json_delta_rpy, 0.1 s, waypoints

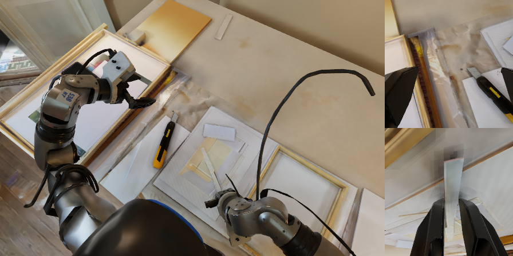R 205 -35 21, 22 28 -93, -79 62 -1, 14. L 299 271 156, 74 -31 -60, -38 -92 1, 82. Camera 105 -8 606, 35 23 -91, 56 -83 0

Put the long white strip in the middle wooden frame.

{"right": {"position": {"x": 0.0, "y": 0.0, "z": 20.0}, "rotation": {"roll": -0.3, "pitch": 0.5, "yaw": 0.6}, "grip": 0.00}, "left": {"position": {"x": 0.0, "y": -0.1, "z": 0.0}}}
